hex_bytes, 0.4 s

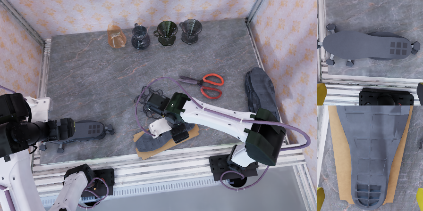R 49 785 180, 0 100 -3, -44 3 90, 93. L -357 615 136, -11 94 32, 99 7 13, 93. Camera 878, -2 94 33, 100 2 0

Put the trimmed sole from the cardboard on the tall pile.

8058087FE7FC800808000800800800800800800000
